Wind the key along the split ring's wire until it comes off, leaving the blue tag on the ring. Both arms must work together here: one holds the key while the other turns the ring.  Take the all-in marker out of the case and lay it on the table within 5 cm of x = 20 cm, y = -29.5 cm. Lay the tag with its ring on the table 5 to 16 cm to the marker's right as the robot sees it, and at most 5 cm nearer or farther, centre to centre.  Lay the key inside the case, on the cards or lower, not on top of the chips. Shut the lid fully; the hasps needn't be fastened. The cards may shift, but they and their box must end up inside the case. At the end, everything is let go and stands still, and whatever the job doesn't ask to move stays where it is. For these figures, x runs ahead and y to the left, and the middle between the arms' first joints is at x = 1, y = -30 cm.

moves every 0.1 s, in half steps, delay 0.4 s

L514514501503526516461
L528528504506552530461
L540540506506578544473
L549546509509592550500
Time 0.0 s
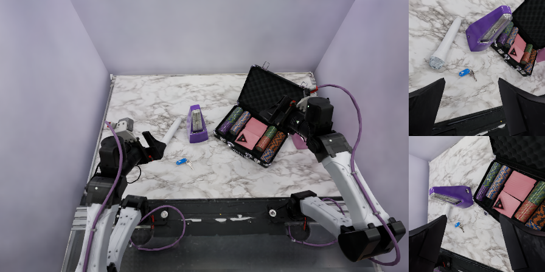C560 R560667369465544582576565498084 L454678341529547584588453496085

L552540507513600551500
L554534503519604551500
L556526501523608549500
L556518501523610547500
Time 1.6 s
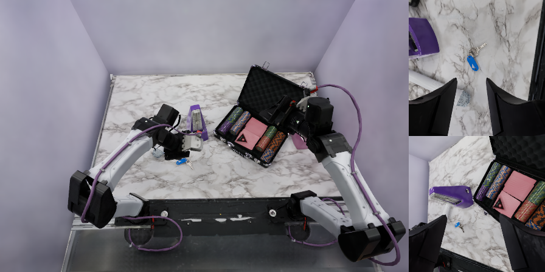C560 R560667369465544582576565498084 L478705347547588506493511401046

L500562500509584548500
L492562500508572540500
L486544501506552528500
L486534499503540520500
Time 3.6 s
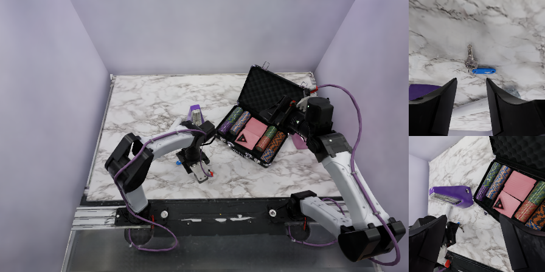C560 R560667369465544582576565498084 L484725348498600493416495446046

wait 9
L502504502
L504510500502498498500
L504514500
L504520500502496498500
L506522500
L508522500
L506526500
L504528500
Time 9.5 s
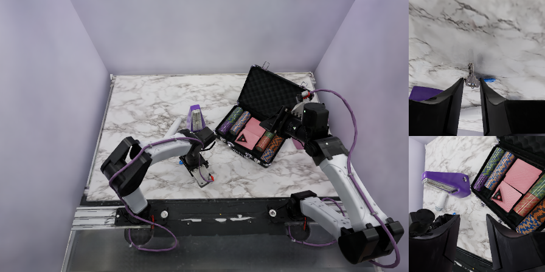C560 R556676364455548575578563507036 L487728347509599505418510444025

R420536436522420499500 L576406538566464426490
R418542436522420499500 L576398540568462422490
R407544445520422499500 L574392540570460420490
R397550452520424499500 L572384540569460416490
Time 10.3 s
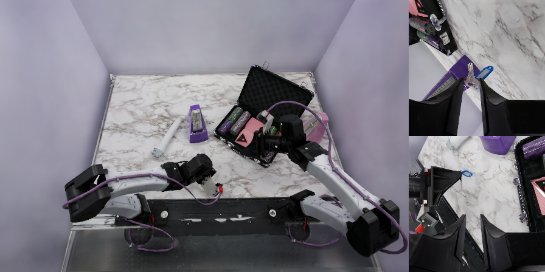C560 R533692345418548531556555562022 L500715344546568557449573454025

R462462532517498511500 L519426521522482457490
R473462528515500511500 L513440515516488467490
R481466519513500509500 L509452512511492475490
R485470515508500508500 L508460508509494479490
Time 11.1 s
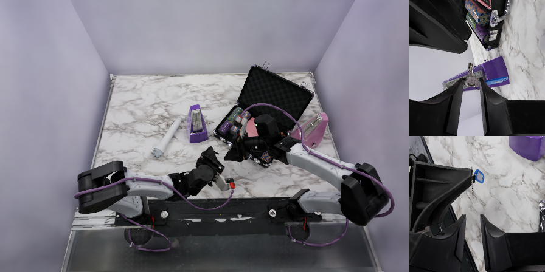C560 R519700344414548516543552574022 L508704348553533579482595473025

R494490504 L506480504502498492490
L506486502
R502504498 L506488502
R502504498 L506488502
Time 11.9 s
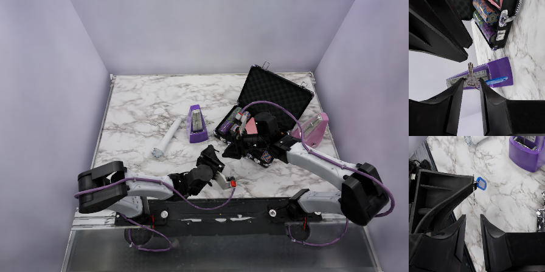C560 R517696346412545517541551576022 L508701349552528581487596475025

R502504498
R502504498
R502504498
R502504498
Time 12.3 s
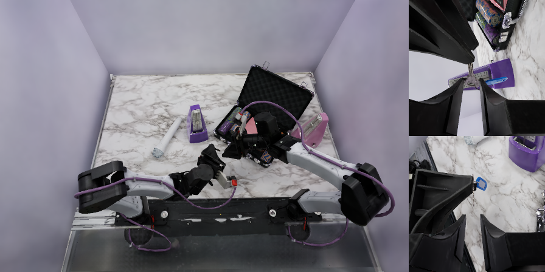C560 R517696346412545517541551576022 L509700349553527581489596475025

R502504498
R502504498
hold
hold
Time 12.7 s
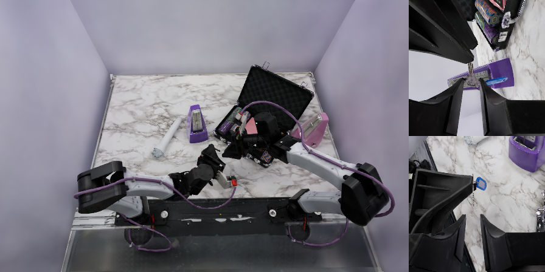C560 R517696346412545517541551576022 L508700349552527581489596475025

hold
R490504505496496494500
R481506511493494490500
R473504516491492488500
R479496511498494492500
R484494509502496496500
R486494505
R482494509
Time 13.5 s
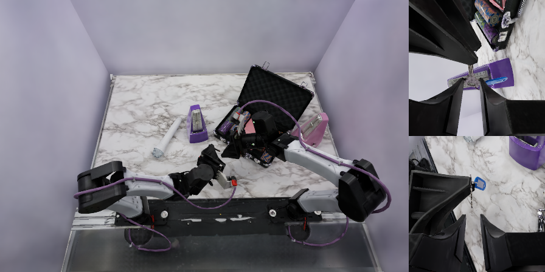C560 R515698346414548515542552574022 L508700349552527581488596475025

R483492511
R481490513504498500494
R481486515504498502494
R481484513504498502495
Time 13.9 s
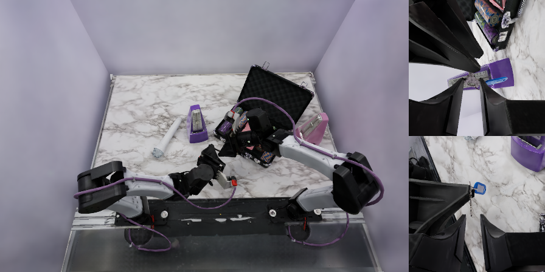C560 R512699347415551512542553574022 L508700349552527581488596475025

R485486511
R488486509
R492486508
R492486508
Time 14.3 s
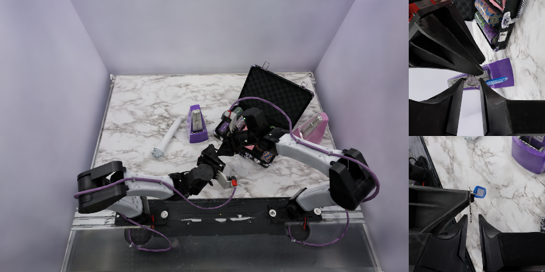C560 R510699348415552511542552574016 L508700349552527581488596475025

R494486506
R494488506
R496494502
hold
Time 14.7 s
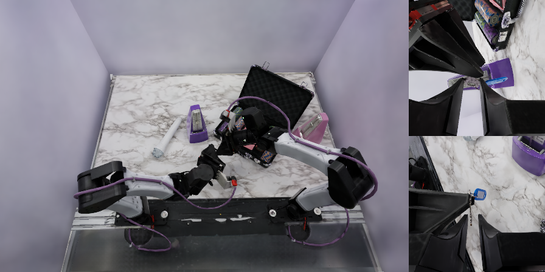C560 R510699349415552511542552574016 L508700349552527581488596475025

hold
hold
R500502500502500500484
R500500500502500500484
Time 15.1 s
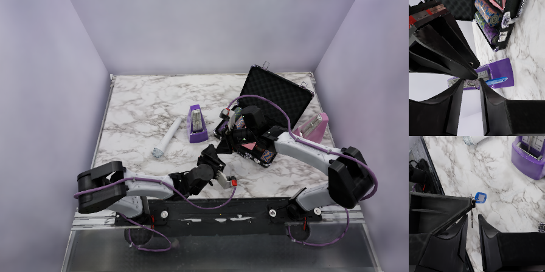C560 R509697349415551512541552575016 L508700349552527581488596475025

R500500500500500500492
hold
L500498500500500500514
L500498500500500500512
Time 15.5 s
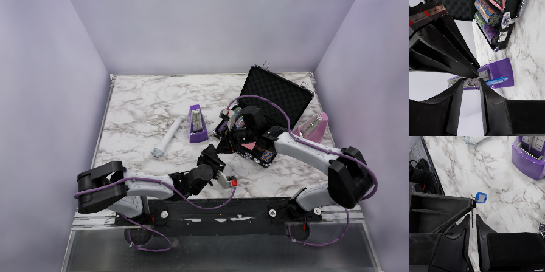C560 R509697349415551512541552575005 L508700349552528581488596475025

L494498496500500500511
L486498493
L471496482
L455498474
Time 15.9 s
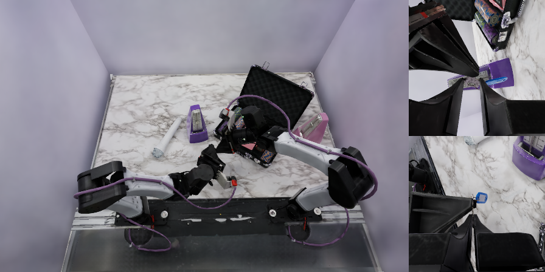C560 R509697349415551512541552575001 L509700349553527581489596475030

R504500496510490499499 L454504472483518487500
R506498492522480497499 L455522478466534474500
R505496490530472496499 L463546482450550469500
R505492486534466496499 L477560479442560465500
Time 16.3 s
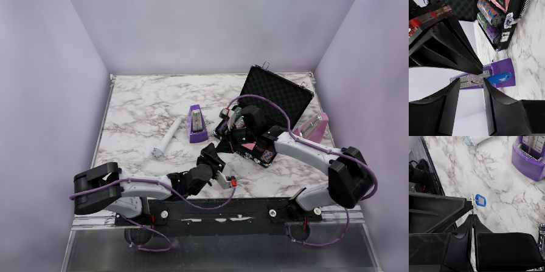C560 R509697349415550512541551575001 L508697348554526580490596475036

R503484482536462496499 L498570462436574463500
R503478478538458498499 L509574447432582462500
R503476476538456498499 L515570439430588458500
R505478474538456498499 L518552433431592450500
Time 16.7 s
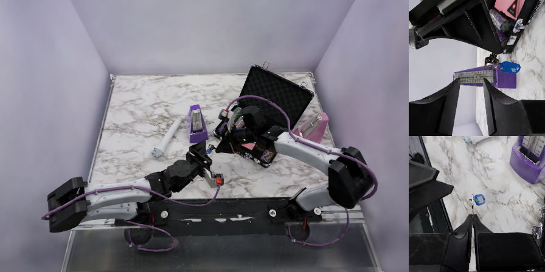C560 R509698349415552511537543582001 L500690347567519571508594467036

R505474474538456500499 L529534440439588447500
R502472472538454500499 L535524448445582451500
R503472474532460500499 L536502454466562464500
R501474476524468503499 L528478460488542473500
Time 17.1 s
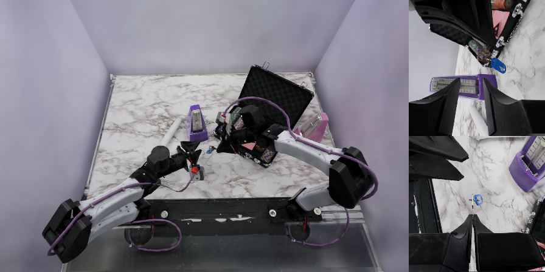C560 R510698348416554507525527593001 L496695349587517546515579441036

R501478478514478503499 L515460473505524482500
R501480478508484506499 L507478486503514490500
R499480480504488506499 L501500490496508498500
R499478480500490506499 L500514494492504502500
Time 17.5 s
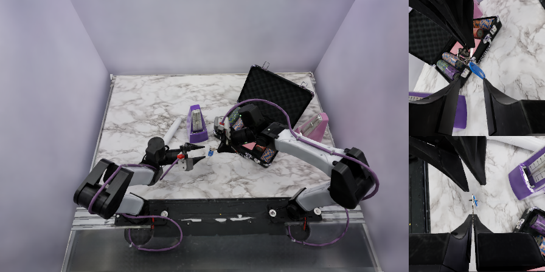C560 R510697346417556502509510599001 L501704347599507514508555417036

R499480482500492506499 L498518494490502503500
R499482484498492506499 L498520496490502503500
R497486488498494504499 L498518498492502502500
R498494494 L498518498492500504500
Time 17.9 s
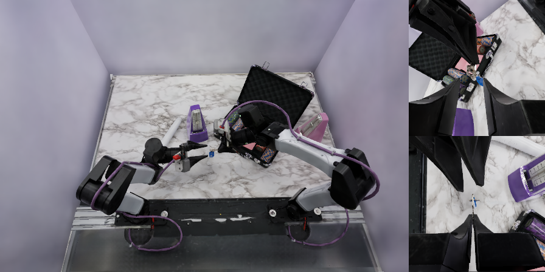C560 R511697345417556500504505600001 L502697345600499507506559420036

L496510498
L498506498
R500504502 L496504500
R500504502
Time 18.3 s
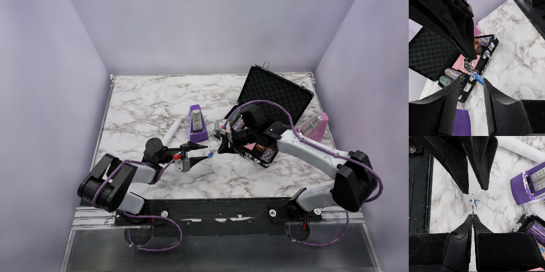C560 R511694343416554497500505600001 L502699345600500505504557418036

R500504502
R500504502
R500504502
hold
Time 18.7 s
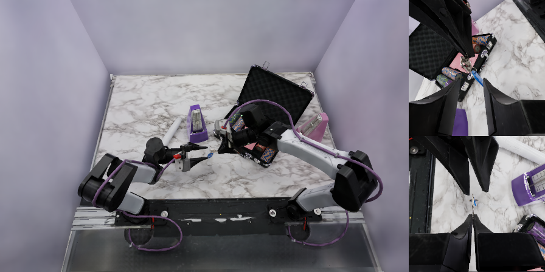C560 R511694343416554497499505600001 L502700344600501505504555417036

R500504502
hold
hold
hold
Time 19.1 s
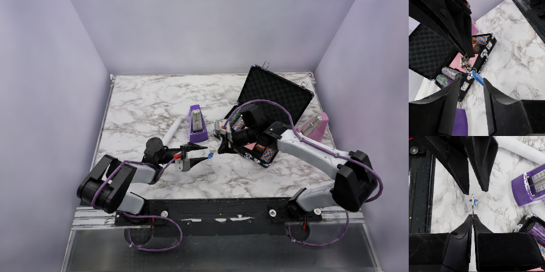C560 R511694343416554497499505600001 L502699344600501505503555417036

hold
hold
hold
hold
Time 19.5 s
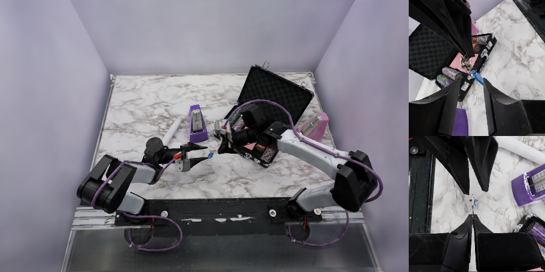C560 R511694343416554496499505600001 L502699344600501505503556417036

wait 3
L508500500
L514498499
L516498499
L518498499
L522498501
L522498503
L522498505
L521498509
L519498511
L515498511
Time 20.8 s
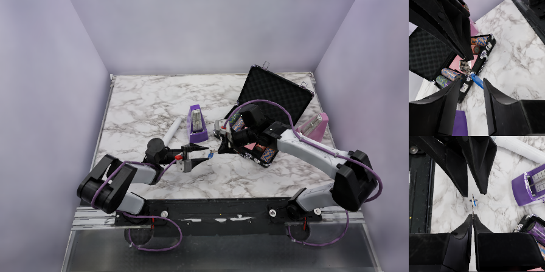C560 R511694343416554496499505600001 L504699343600501505503556417036

L515496511
L513494509
L515494509
L510494507
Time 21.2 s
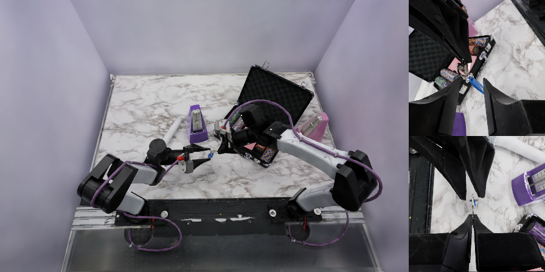C560 R511694343416554497499505600001 L505700343600502505503555417036

L506498506
hold
hold
hold
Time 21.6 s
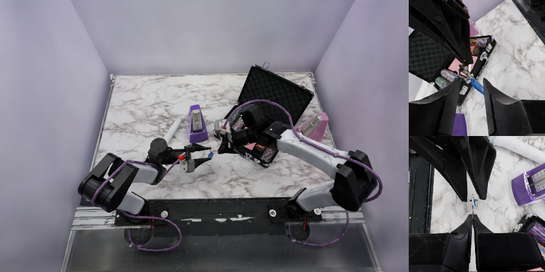C560 R511694343416554497500505600001 L506699344600502505503556417036

hold
hold
L502500500502500498474
L504502500502500498474
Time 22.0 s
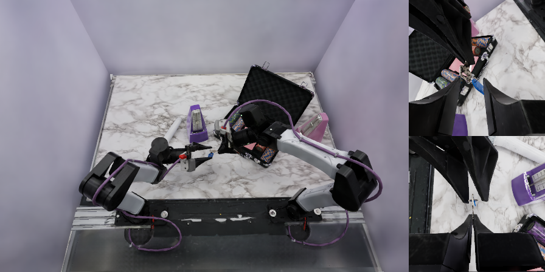C560 R511694343416554497500505600001 L507700344600502506504556417036

L504500502502500498482
L502496500502502498491
R500496498 L502492500480502497491
R500496498 L500492500458502496491
R498496498 L498490502438502497490
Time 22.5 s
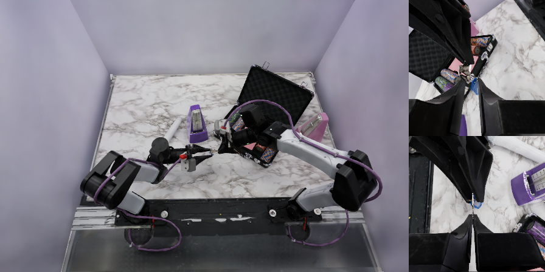C560 R511695343416554497500505600001 L507700345600502506504555417019

R498496496 L496488506426500496490
R498496496 L498490502420502496490
R496494496 L498492498416502497490
R496494496 L498496496414504497490
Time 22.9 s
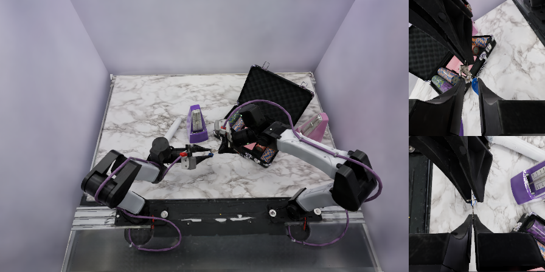C560 R511695344417555498501505600001 L507700345600502506504548412019

R498494496 L498498496414504497490
R498496496 L498498496414504495490
R498496498 L498496496414502495490
R498496498 L496494496416502495490
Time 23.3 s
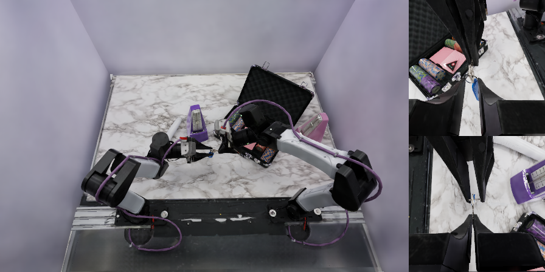C560 R511695344417555498501505600001 L507700346600503506506515401019

R498496498 L496492498416502495490
R498496500 L496490500428502496490
R498496500 L498490500440502495490
R498496500 L500492498462500496490
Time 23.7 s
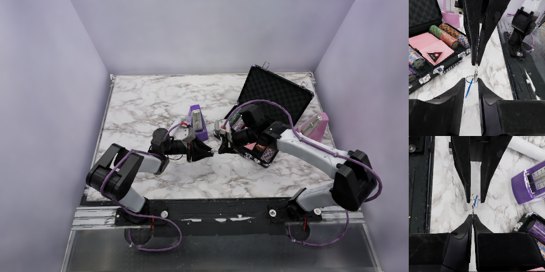C560 R511695343417555497500506600001 L507701346600504505506475403019

R498496500 L500492498478500497490
R498496500 L500492500490500497517
R498496500 L500492502496500496517
L500492500530500498514
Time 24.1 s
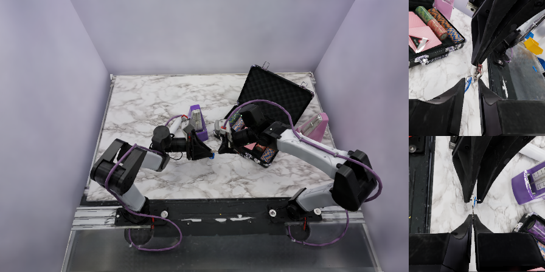C560 R511695343416555497500506600001 L507701346600504503505445417019

R502502504 L500490498564500498500
R506506504502504496499 L498490496594500501500
R506506504502504496499 L498490492610498502500
R506506504502504496499 L493498490614498502500
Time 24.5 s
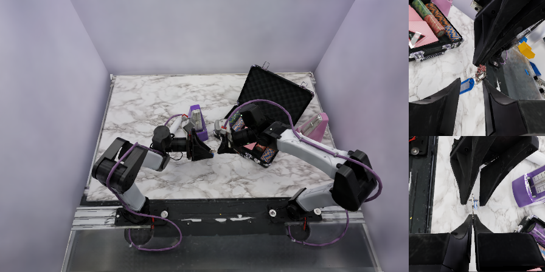C560 R510694343415553495498506600001 L507702346600504502505439421034

R506506504502504496499 L491506490614498504500
R506506504502504496499 L492510494616496504500
R506506504 L492506494618496503500
R504504502 L492502494604498502500
